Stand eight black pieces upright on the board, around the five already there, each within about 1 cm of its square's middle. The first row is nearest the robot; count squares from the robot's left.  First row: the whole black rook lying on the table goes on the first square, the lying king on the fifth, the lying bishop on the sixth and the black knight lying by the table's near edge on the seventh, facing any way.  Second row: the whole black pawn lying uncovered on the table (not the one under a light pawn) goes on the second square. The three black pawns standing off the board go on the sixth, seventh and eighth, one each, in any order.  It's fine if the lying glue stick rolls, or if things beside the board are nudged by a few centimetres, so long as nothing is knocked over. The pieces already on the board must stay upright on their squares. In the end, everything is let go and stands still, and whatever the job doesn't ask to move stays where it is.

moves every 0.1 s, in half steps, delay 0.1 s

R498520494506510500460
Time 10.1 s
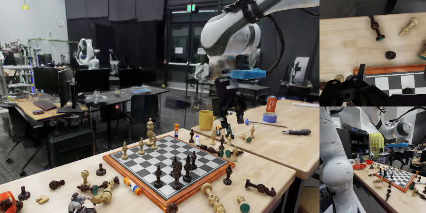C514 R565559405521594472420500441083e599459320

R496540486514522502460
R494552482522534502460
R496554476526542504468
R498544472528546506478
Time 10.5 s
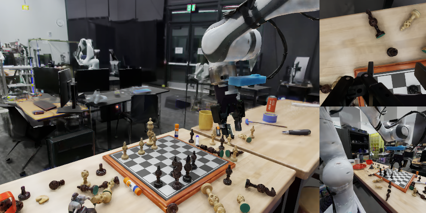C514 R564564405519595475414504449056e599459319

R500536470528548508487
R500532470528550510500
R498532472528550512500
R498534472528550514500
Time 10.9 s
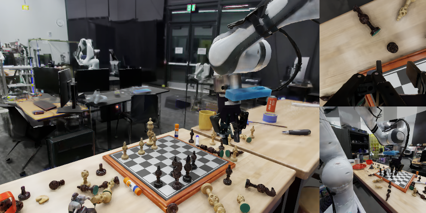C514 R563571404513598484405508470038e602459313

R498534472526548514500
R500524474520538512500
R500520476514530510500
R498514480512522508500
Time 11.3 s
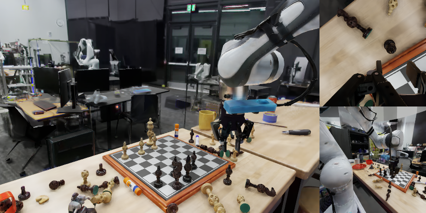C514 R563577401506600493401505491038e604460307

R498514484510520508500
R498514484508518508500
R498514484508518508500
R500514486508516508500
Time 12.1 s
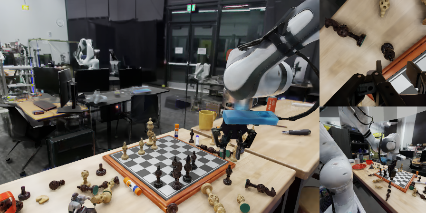C514 R562582399502600498400502504038e605460304

R502494494502506504500
R502494494502506504500
R502496494
R500498494
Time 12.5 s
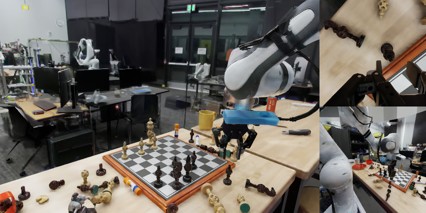C514 R562582399501600499400501506038e606461303

R500498496
hold
hold
hold
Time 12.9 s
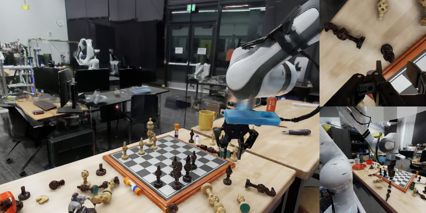C514 R562581398500600500400500507038e606461301

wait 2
R498532504
R498562506
R498576506
R500580504
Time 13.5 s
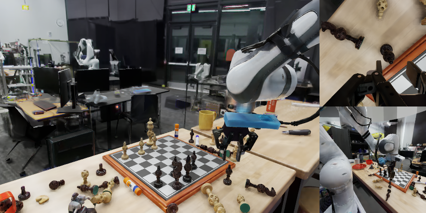C514 R562585398499600501400499507038e605461303

R500566506
R500552506
R498538506
R498530506
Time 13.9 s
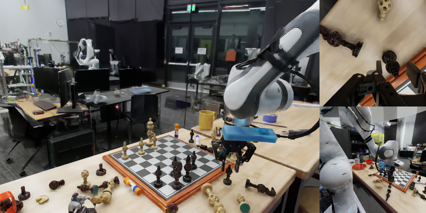C514 R562593398500600500400500507038e602459310

R498522506
R500516504
R500510504
R500508504
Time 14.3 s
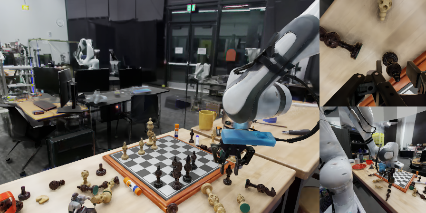C514 R562596398500600500400500508038e600459313

R500506504
R500506504
R500506504
R500504504
R498502504500498500461
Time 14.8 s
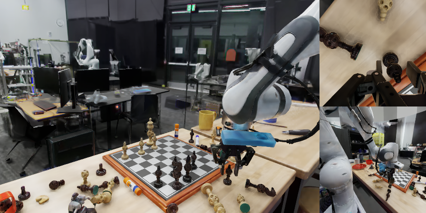C514 R562597398500600500400500508038e600459313

R498498504500498500461
R498496504500498500464
R498496504500498500473
R498496502500498500478
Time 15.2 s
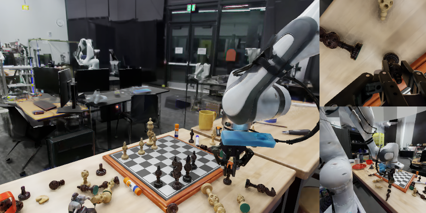C514 R562597399500600500400500508021e600459314

R498496500500498500478
R498478502500498498478
R498458504
R494426518498506498490
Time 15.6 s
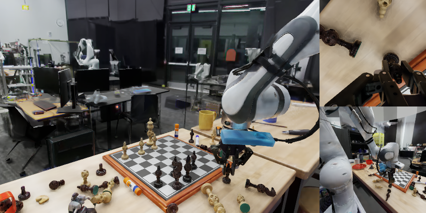C514 R561596400500600500400500507021e600459314

R490398528498514498490
R476388550500524500490
R466390566500532500490
R458422572500532500490
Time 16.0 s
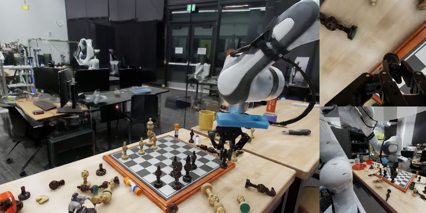C514 R559583406499600500401499512021e601459312

R452456574498532498490
R454484570496528496490
R456524566494524496490
R462548560492518496490
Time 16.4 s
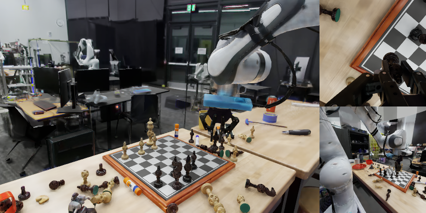C514 R552574417498600503403498525021e598459316

R468558552494516496490
R474550542496512498490
R480544530498510498490
R486538520500508500490
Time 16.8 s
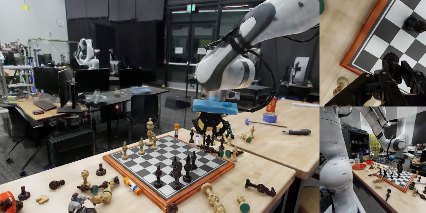C514 R549582424500600500404500529021e592460328

R490532514500508500490
R492528510500506500490
R492524508502506500490
R494516506502506500490
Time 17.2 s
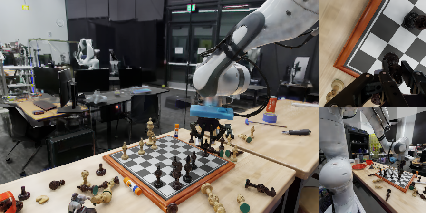C514 R548587426500600499404501530021e589461333

R494516506502506500490
R494516504500506500490
R494518504500506500490
R494516504500506500490
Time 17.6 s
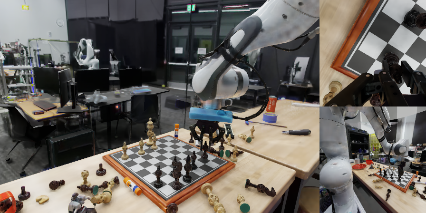C514 R548589427501600499404501530021e588461334

R494512504502506502490
R494508504502506502490
R496504502502506502490
hold
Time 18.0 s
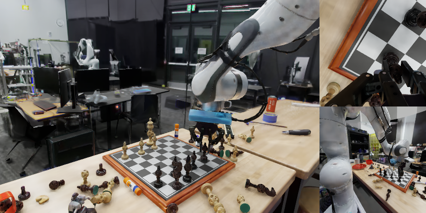C514 R547591427500600499405501530021e588462336

hold
hold
hold
hold
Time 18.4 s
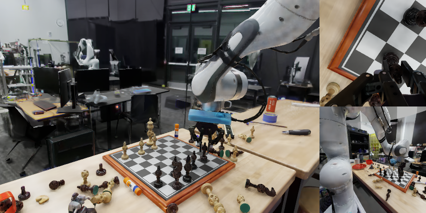C514 R547591428500600500405500531021e588462336

hold
hold
hold
hold
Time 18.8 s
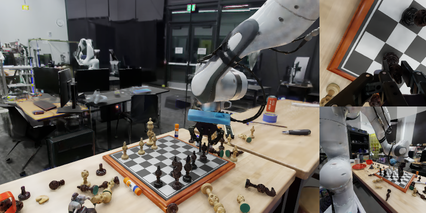C514 R547591428500600500405500532021e588462336

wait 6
R500504498
R500512498
R500512498
R500510500
R498506502498500500514
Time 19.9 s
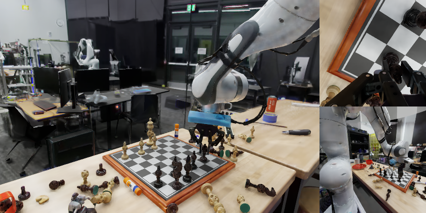C514 R547592427500600500405500532021e588462336

R498506502498500500509
R498506502498500500509
R498504502
R498486508
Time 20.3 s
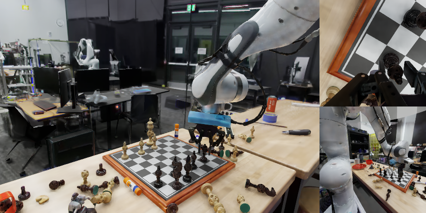C514 R547592427500600500405500533030e587462336

R498464516
R504436534504504496500
R514414546506508494500
R534416560510512490500
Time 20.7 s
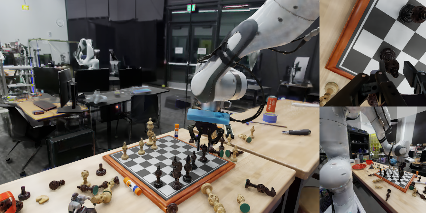C514 R546589430499600501406499534030e588462336

R552428568512514486500
R562446566512516486500
R570466568512518486508
R574478570512518484508
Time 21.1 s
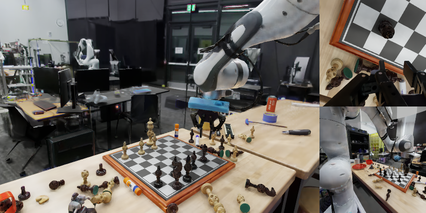C514 R551580440502600508409498540031e589461336

R570488570514518484506
R570498576514516486500
R568506576516516488500
R564508574514514488500
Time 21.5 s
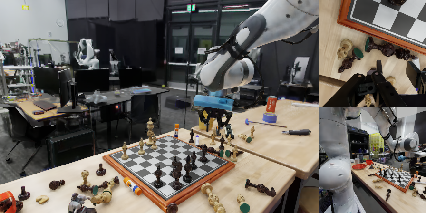C514 R561578448507599514413500549038e590462338

R552508560512510490500
R542508552508506490500
R536508544506504492500
R534506540506504492500
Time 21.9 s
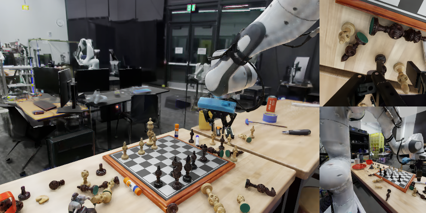C514 R568580455510598518415499553038e589463342

R534506536506502492500
R530504532506502492500
R528502530504502494500
R526502528504502494500
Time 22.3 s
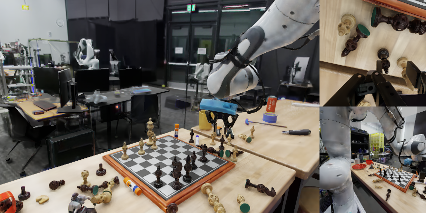C514 R571582458511597519416499555038e589464344

R526502528504502494500
R526502528504500492500
R520500524504500492500
R516498520504500492500
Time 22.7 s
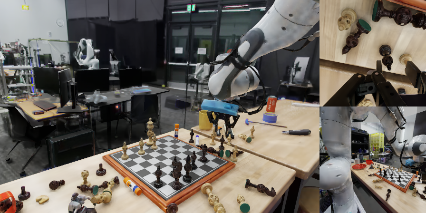C514 R573583460512597520417499556038e589464345

R512496518502500494500
R512494516502498494500
R512494514502498494500
R512496514502498494500
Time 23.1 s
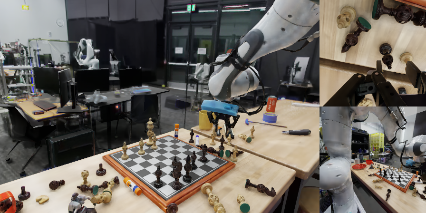C514 R574583461512597520417499556038e589465346

R510496512
R506498508
R502500504
hold
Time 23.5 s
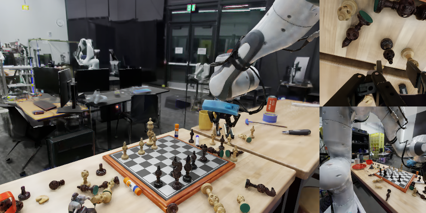C514 R575582463514597521417500555038e589465347

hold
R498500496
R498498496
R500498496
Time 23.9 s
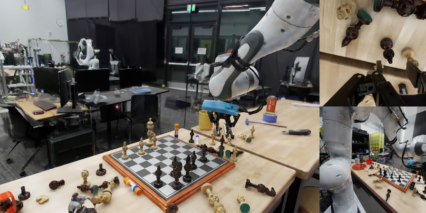C514 R575583463514597522417500555038e589465347

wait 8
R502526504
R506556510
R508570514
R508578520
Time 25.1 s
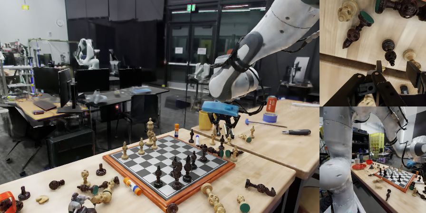C514 R576585463515597520417501556038e588466348

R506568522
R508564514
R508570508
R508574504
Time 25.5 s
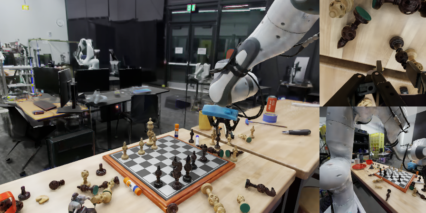C514 R576588466514596523417499555038e588467351

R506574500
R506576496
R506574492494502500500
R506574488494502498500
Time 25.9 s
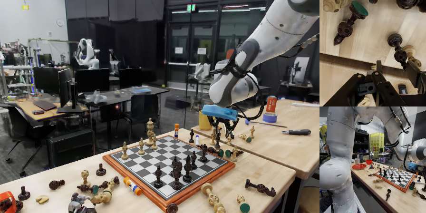C514 R576588467514596524417498555038e587467352

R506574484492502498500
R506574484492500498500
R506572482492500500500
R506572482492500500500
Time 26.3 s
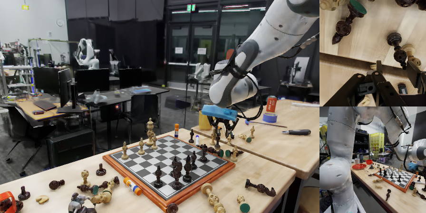C514 R576588468514596525417498556038e587468353

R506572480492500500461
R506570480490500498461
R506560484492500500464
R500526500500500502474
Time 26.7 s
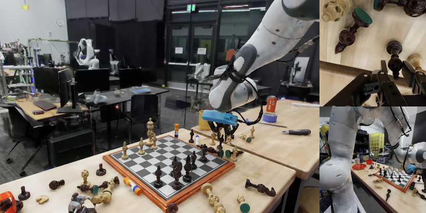C514 R577595466515597521417501555023e586469355

R502506500500500502478
R500506500500500502479
R492486488500506502479
R482466478500510502490
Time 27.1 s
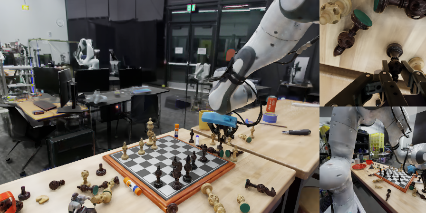C514 R577596466515597521417501555021e586469355

R466436458500524502490
R450406440500536502490
R442386426502546502490
R442376418504550502490
